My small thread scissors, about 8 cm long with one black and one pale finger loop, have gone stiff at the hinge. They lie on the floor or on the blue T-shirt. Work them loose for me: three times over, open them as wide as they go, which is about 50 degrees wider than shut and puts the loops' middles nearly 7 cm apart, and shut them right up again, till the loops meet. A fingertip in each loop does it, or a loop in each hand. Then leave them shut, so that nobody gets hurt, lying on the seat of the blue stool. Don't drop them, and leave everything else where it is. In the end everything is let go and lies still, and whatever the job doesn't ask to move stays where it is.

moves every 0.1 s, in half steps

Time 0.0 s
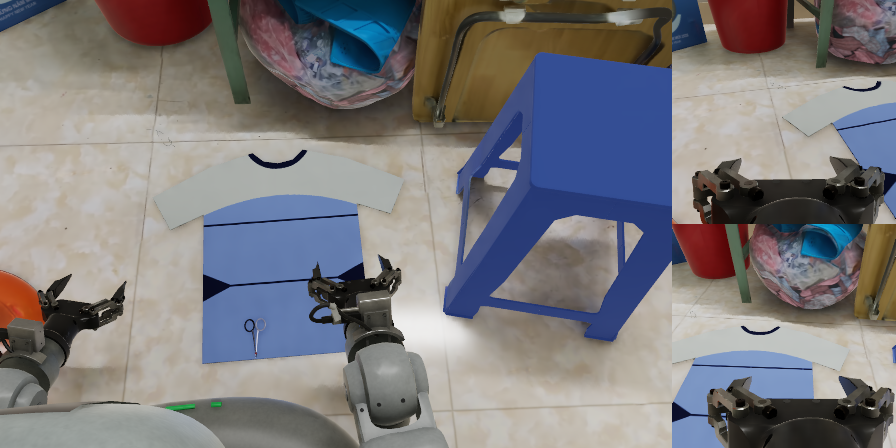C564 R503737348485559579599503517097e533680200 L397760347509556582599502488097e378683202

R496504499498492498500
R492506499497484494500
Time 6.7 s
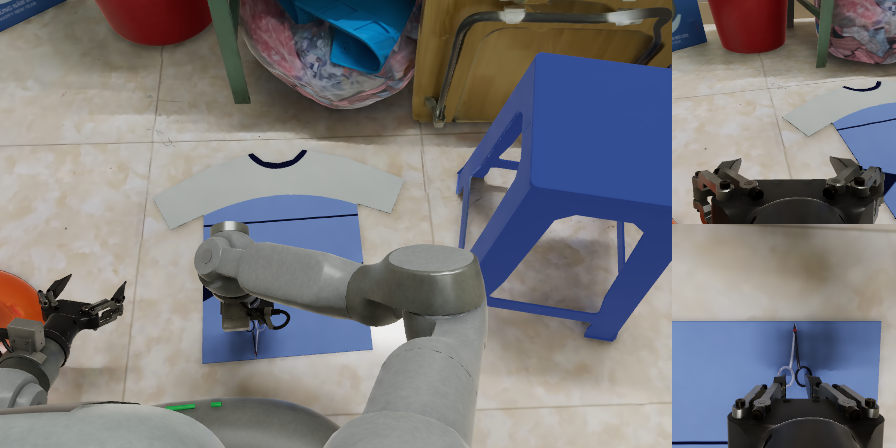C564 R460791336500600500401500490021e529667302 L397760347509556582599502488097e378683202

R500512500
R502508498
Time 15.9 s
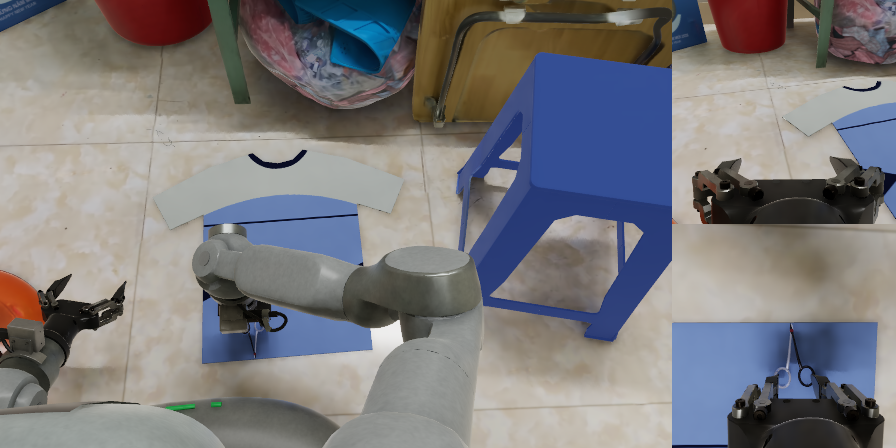C564 R459792335499600500400499490039e528667302 L397760347509556582599502488097e378683202

R509500505500502498518
R509502505500502498523
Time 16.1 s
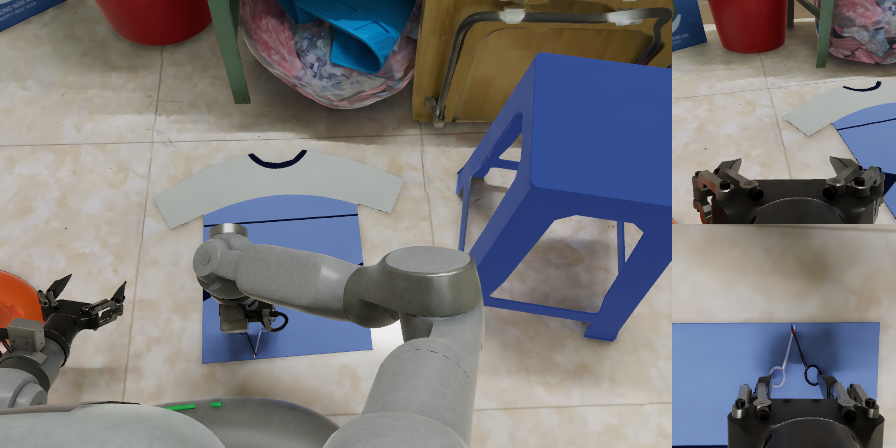C564 R459792335500600500400500490050e528667302 L397760347509556582599502488097e378683202

R505502503500500500515
R502504502500500500517
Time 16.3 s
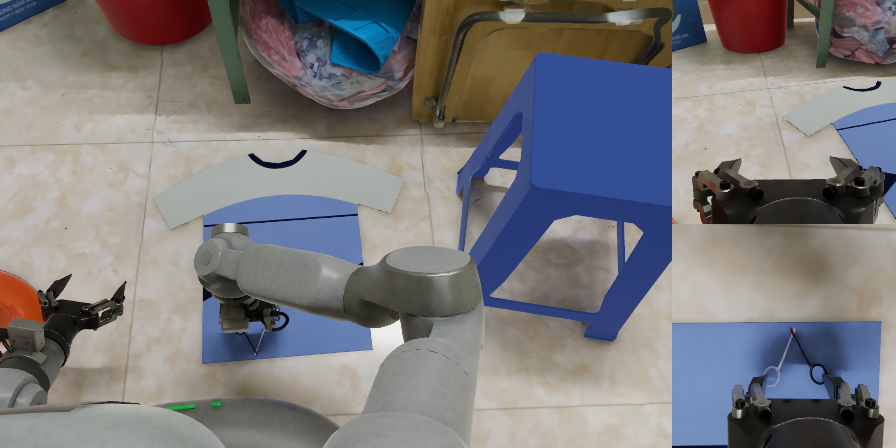C564 R460792335500600500400500491065e528667302 L397760347509556582599502488097e378683202

R500504502500500500511
R500504500500500500511
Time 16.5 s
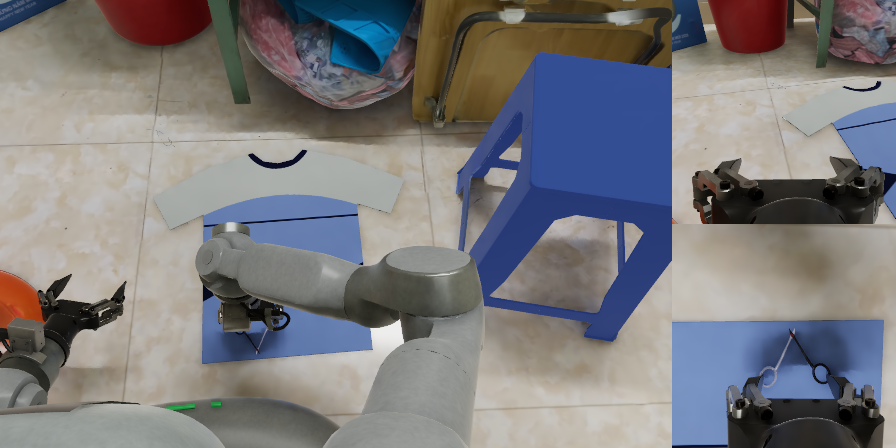C564 R460792336500600500400500491071e529667302 L397760347509556582599502488097e378683202

R498502498500500500507
hold
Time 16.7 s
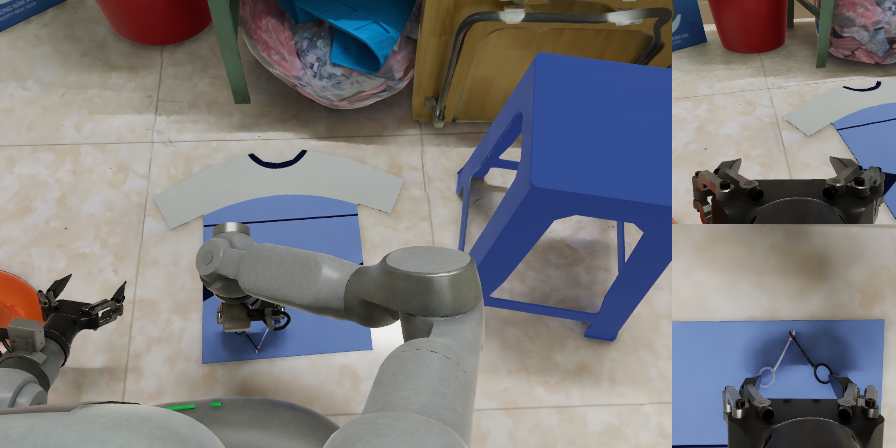C564 R460792336500600500400500491076e528667302 L397760347509556582599502488097e378683202

hold
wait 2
R498498498500500500493
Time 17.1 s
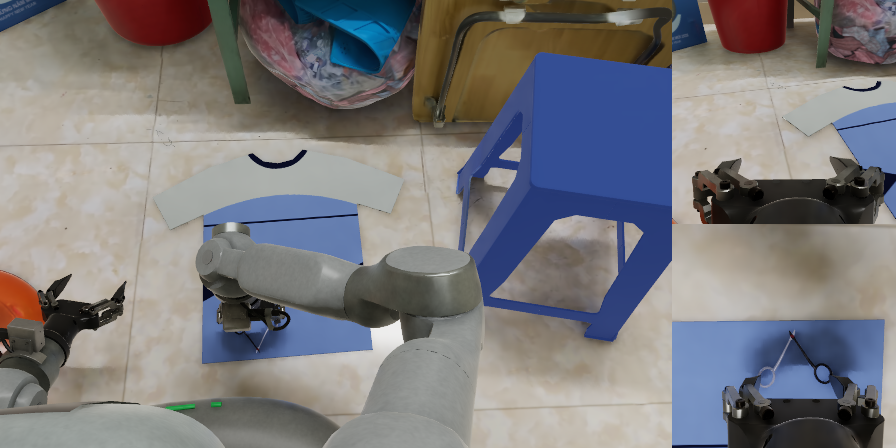C564 R460792336500600500400500491076e528667302 L397760347509556582599502488097e378683202

R498494498500500500493
R498494500500500500481
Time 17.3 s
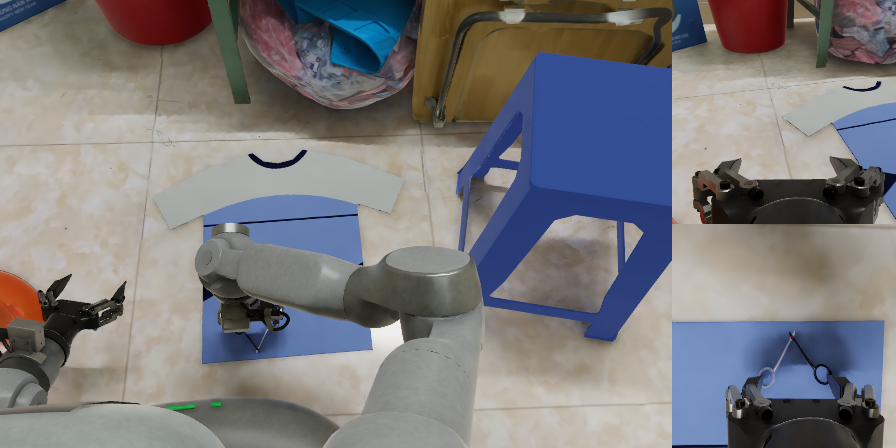C564 R460792335500600500400500491069e528667302 L397760347509556582599502488097e378683202

R500496500500500500485
R500496502500500500476
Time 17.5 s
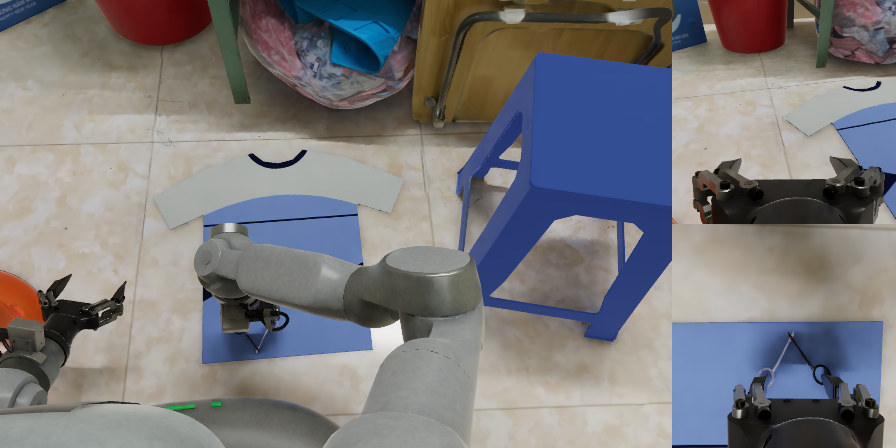C564 R460792335501600500400501491060e528667302 L397760347509556582599502488097e378683202

R500496502500500502483
R500498502500500502476
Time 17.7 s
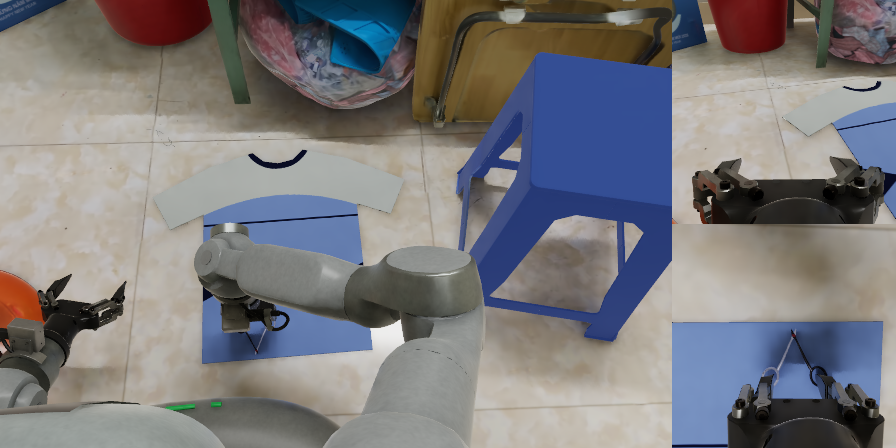C564 R460792335500600500400500491044e529667302 L397760347509556582599502488097e378683202

R500498502500500500483
R498500502500500500478
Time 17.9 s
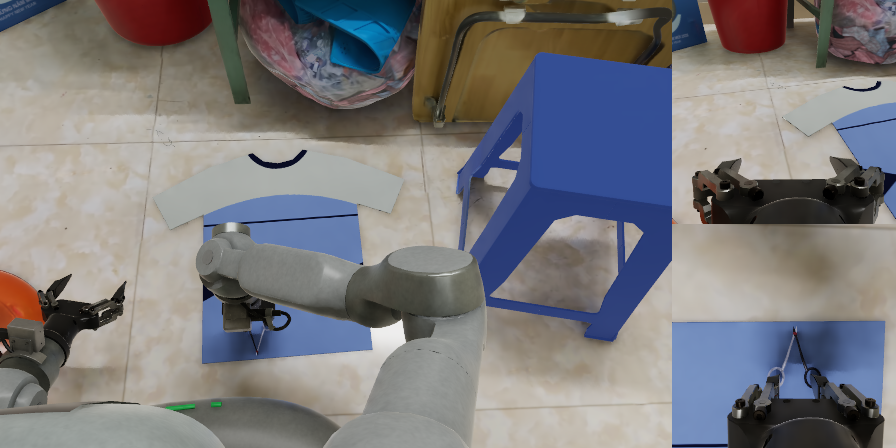C564 R460792335500600500400500491031e529667302 L397760347509556582599502488097e378683202

R496502501500500500485
R500504502500500500484
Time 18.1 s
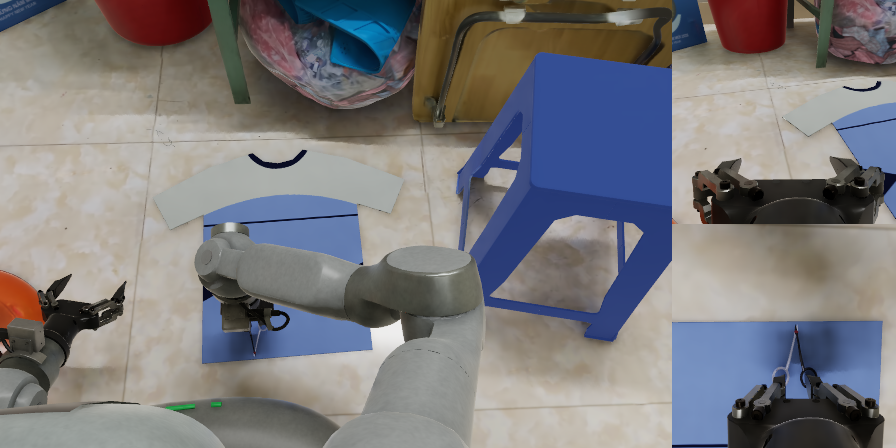C564 R460792335500600500400500491021e529667302 L397760347509556582599502488097e378683202

R502504502500500500490
R502504500500500500491
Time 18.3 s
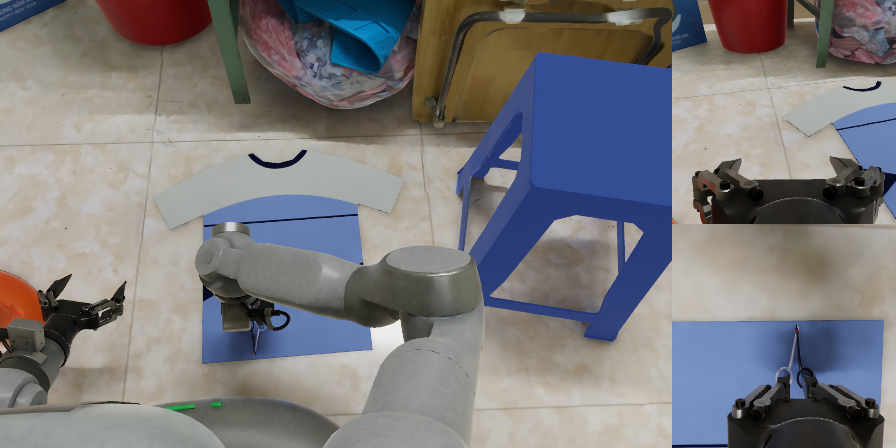C564 R460792336500600500400500491014e529667302 L397760347509556582599502488097e378683202

R500504500500500500495
hold
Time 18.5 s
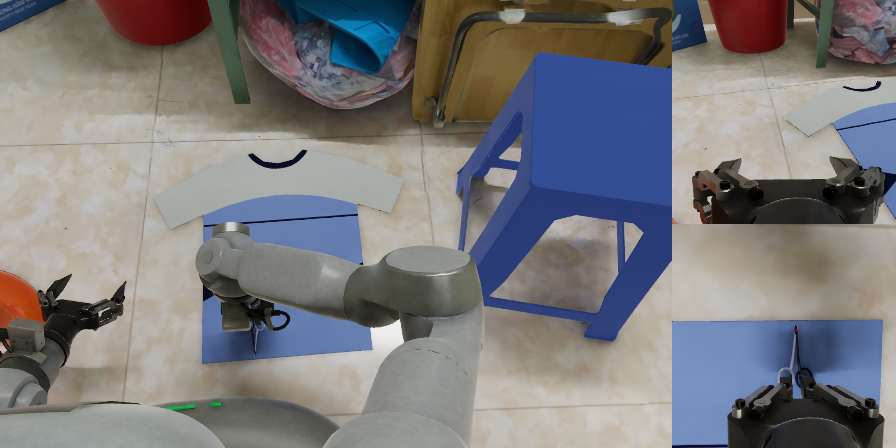C564 R460792336500600500400500491009e528667302 L397760347509556582599502488097e378683202

hold
hold
hold
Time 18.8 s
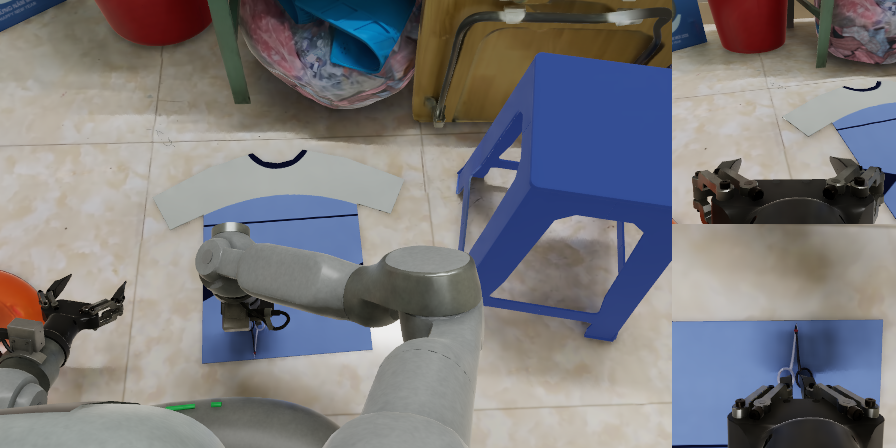C564 R460792336500600500400500491009e528667302 L397760347509556582599502488097e378683202

R502498498500500500491
R502496498500500500491
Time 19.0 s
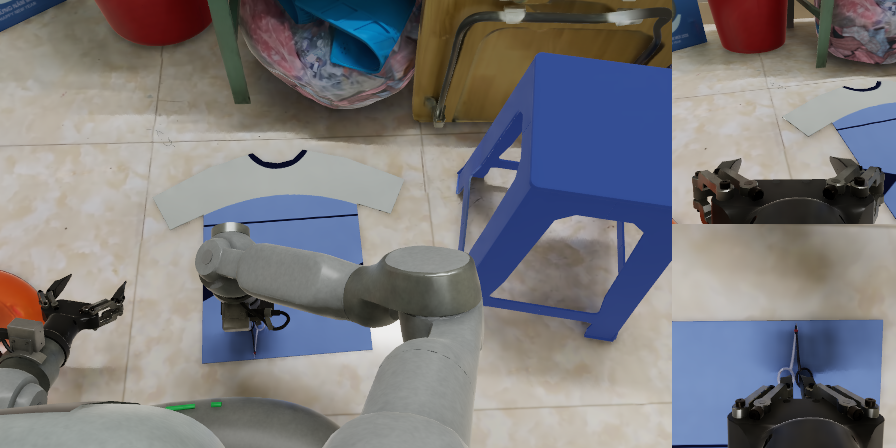C564 R460792336500600500400500491008e528667302 L397760347509556582599502488097e378683202

R500474498500500500492
R502452502500500500493
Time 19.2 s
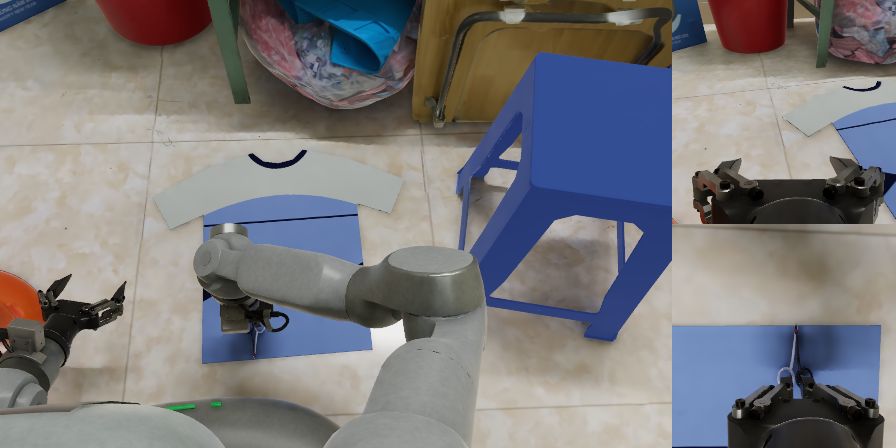C564 R460791334501600499400500490008e529667302 L397760347509556582599502488097e378683202

R503416510502500502493
R508390513
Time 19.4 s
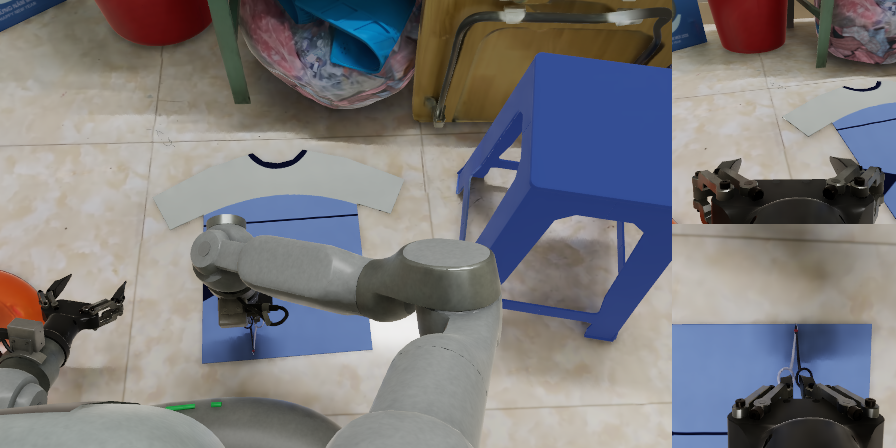C564 R460784334501600499400501490008e533665303 L397760347509556582599502488097e378683202

R524388515502490502493
R543394520500482502493
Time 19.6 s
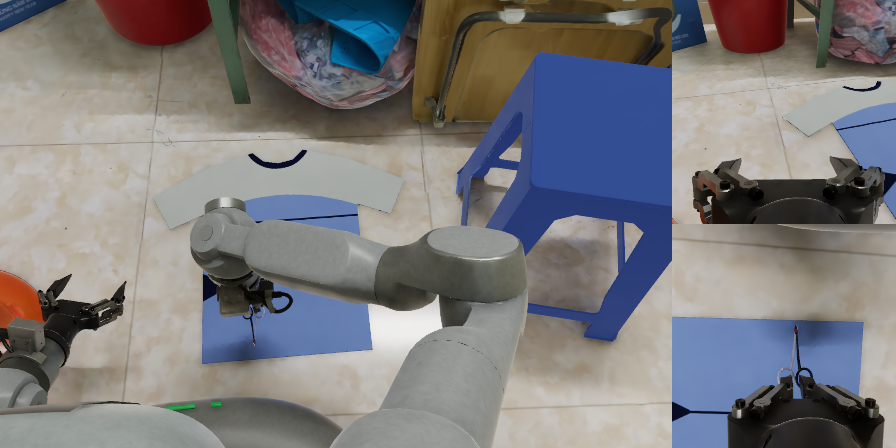C564 R462773335500600500401500487008e539660305 L397760347509556582599502488097e378683202

R551422519500484500493
R545444520502486500493
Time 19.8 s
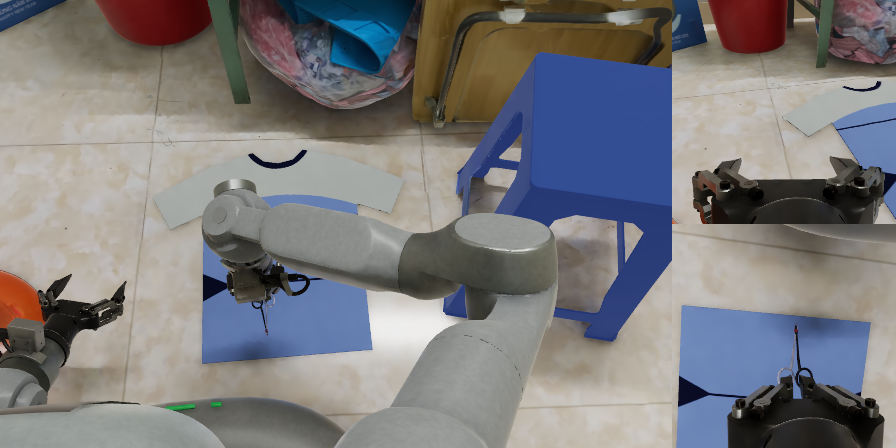C564 R467764338500600500402500481008e545655306 L397760347509556582599502488097e378683202

R525472507500492500493
R509488505e509482507
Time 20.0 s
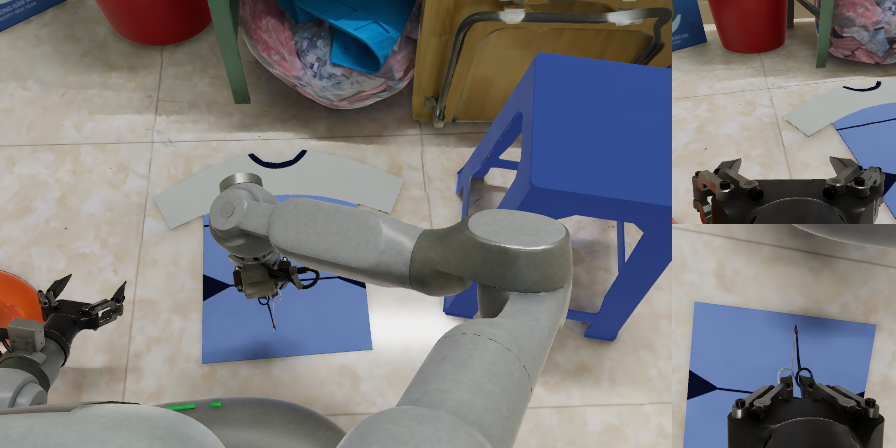C564 R470761338500600500403500478008e547652305 L397760347509556582599502488097e378683202

R500496500e501488508
R503496504
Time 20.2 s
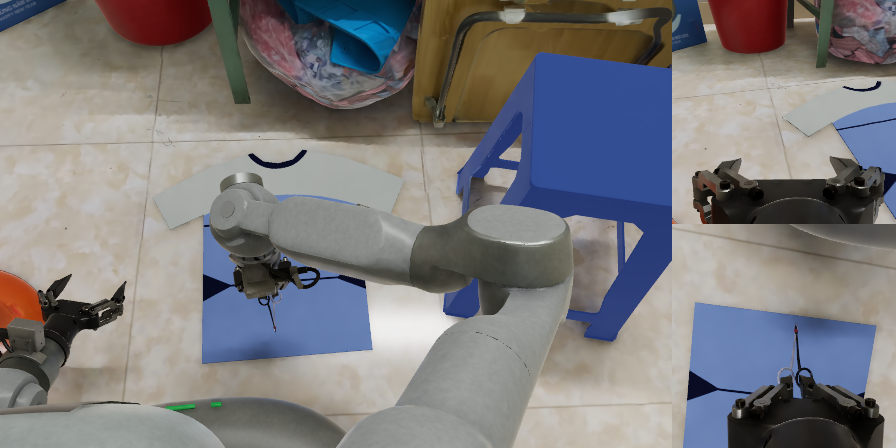C564 R470761338500600500403500477008e547651306 L397760347509556582599502488097e378683202

hold
R498496502
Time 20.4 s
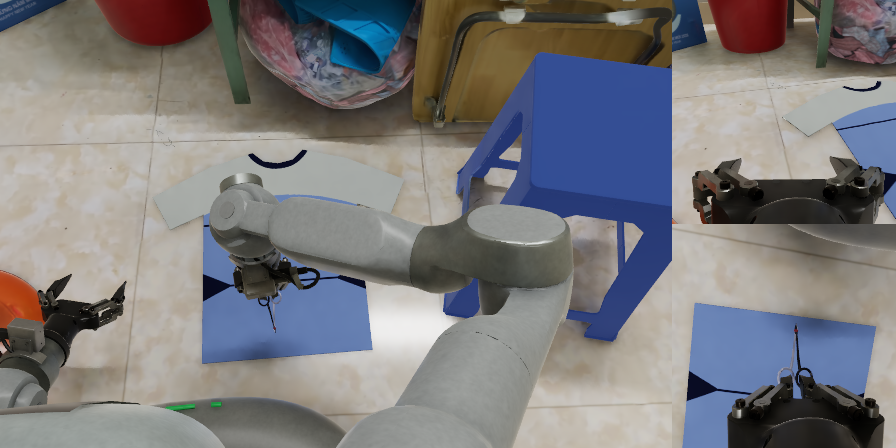C564 R470761338500600500403500477008e547651306 L397760347509556582599502488097e378683202

R500496502
hold
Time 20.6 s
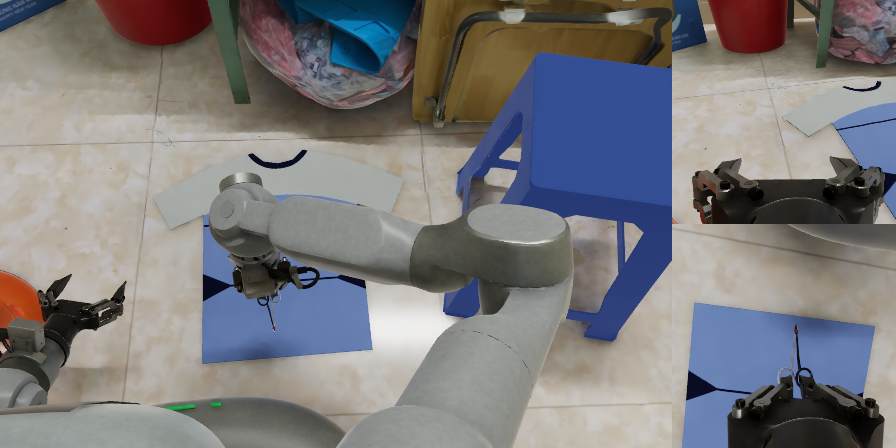C564 R470761338500600500403500477008e547651306 L397760347509556582599502488097e378683202

hold
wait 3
R515484506500496500493
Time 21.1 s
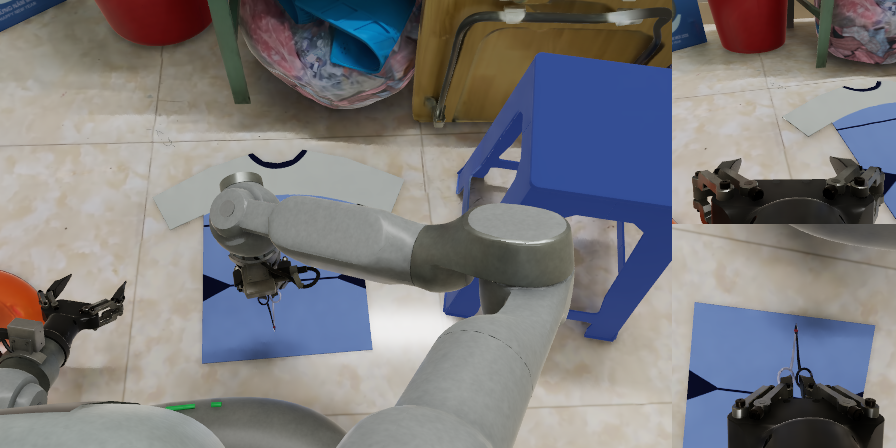C564 R470760338500600500403500477008e548651306 L397760347509556582599502488097e378683202

R530466510500490500493
R555440516502482500493
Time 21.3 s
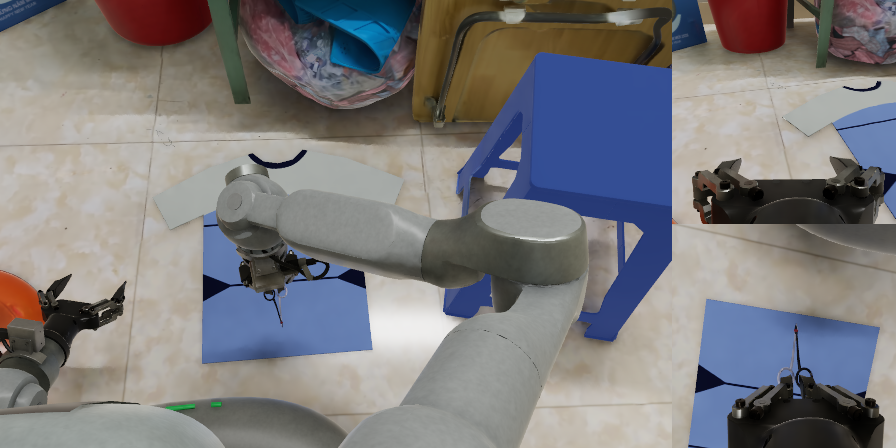C564 R474756339500600500404500472008e552646306 L397760347509556582599502488097e378683202

R567424519500476500493e559416504
R578418523502474500493e561404501
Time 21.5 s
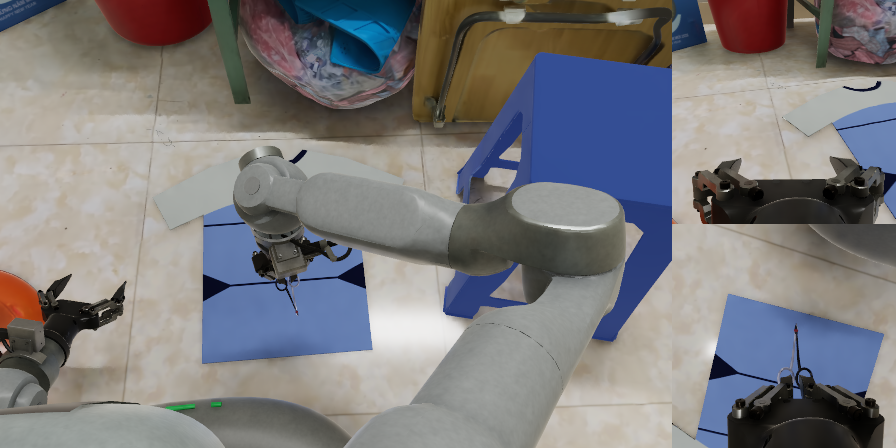C564 R480747342499600500407499463008e557638307 L397760347509556582599502488097e378683202

R582420523502474498493
R583422515500474498493
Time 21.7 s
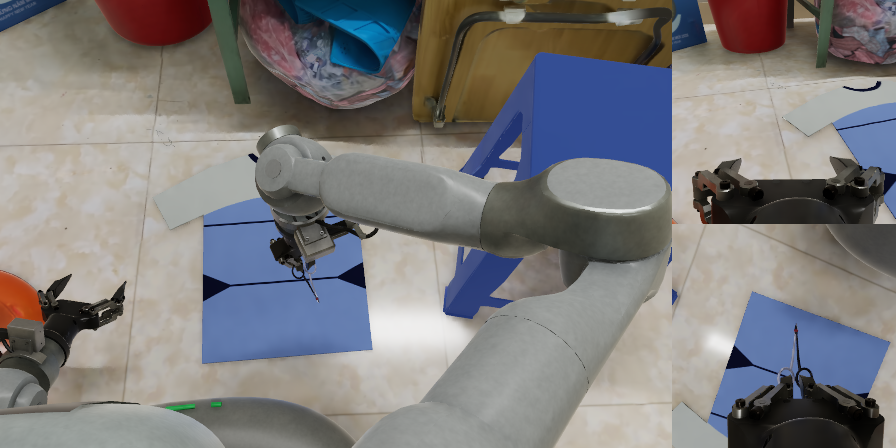C564 R487738344498600500411498455008e562625307 L397760347509556582599502488097e378683202

R584420520500474498493e507300523
R593426515499474494493e488300512
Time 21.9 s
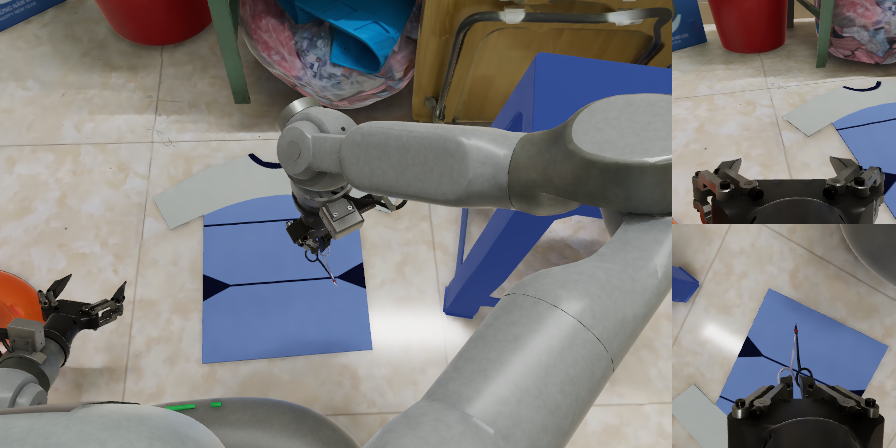C564 R494729348497600501416498446008e563605309 L397760347509556582599502488097e378683202

R598432510499474492493
R590430507499474494493
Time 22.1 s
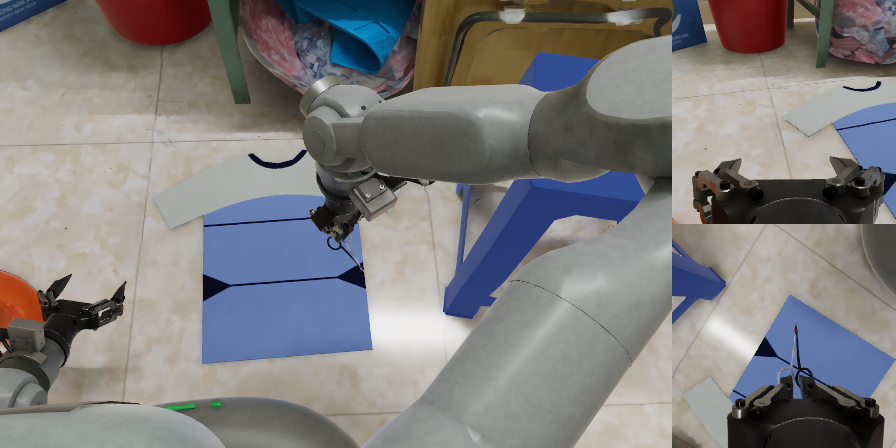C564 R502721349498600501421499438008e562588308 L397760347509556582599502488097e378683202

R587426514499474494493e480374471
R585424514499474494493e483392464
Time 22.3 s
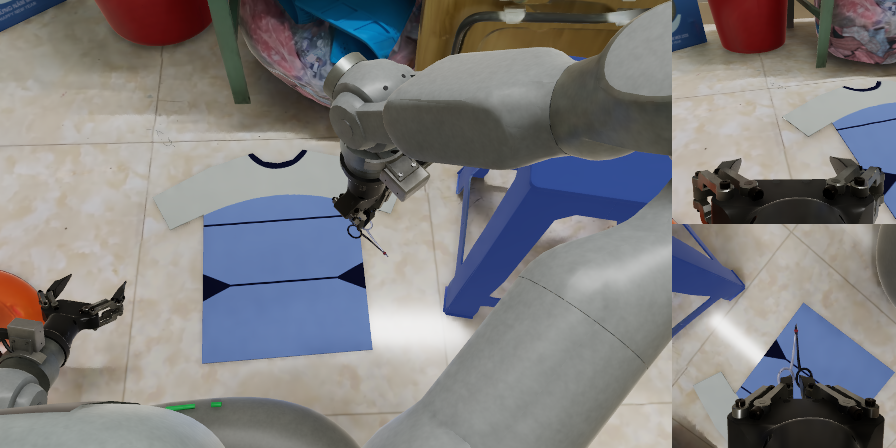C564 R510712351498600500428499431008e561577304 L397760347509556582599502488097e378683202

R587424518499474494493
R583424518500476498493
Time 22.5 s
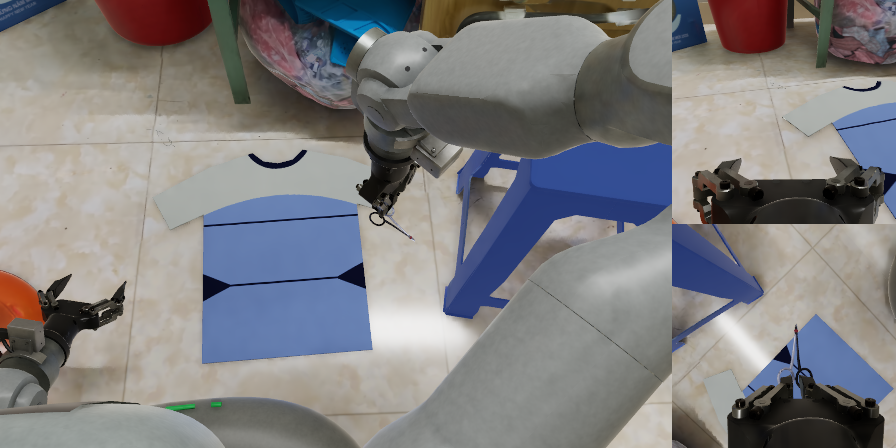C564 R518704352499600500436499423008e561569299 L397760347509556582599502488097e378683202

R582420523500478498493e495430452
R580420525500478498493e476422459
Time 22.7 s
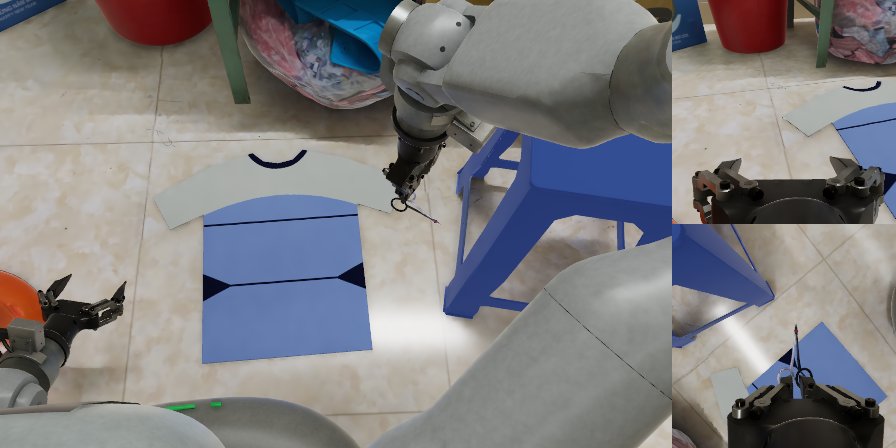C564 R525696354498600499443498418008e561563294 L397760347509556582599502488097e378683202

R587418526501476496493
R586420524502476498493
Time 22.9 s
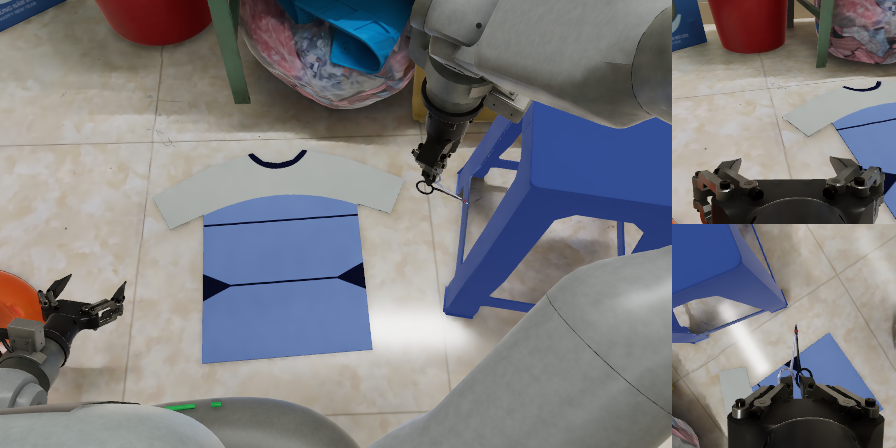C564 R533688356499600499452499412008e559556290 L397760347509556582599502488097e378683202

R582420525502478498493e475450469
R589428528502476498493e479460477
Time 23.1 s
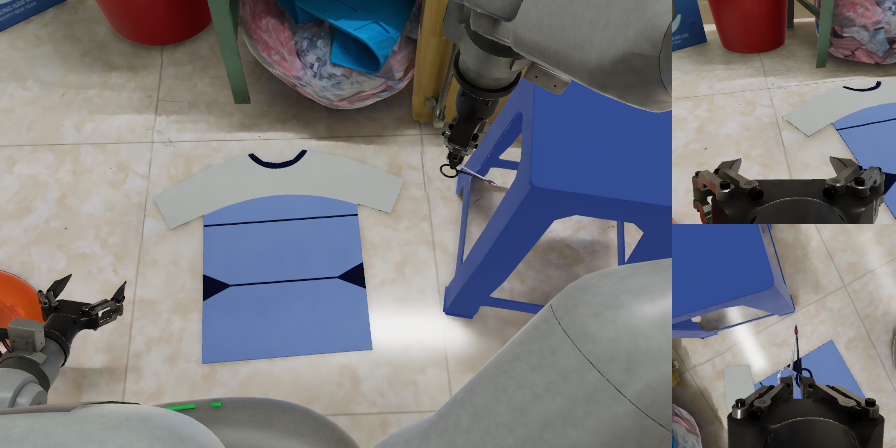C564 R540680358498600500460499408008e558552287 L397760347509556582599502488097e378683202

R601434530501474494493
R591454530501480496493
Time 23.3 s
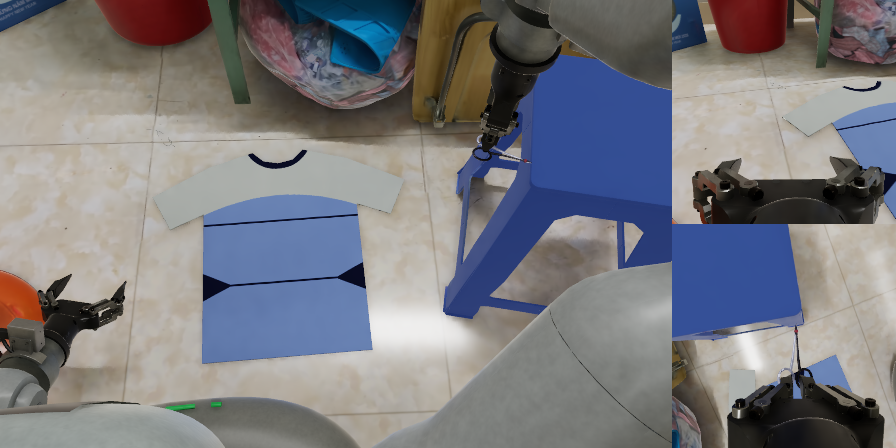C564 R549674361499600500470499405008e557550285 L397760347509556582599502488097e378683202

R579468527502484498493
R574476524500484500493
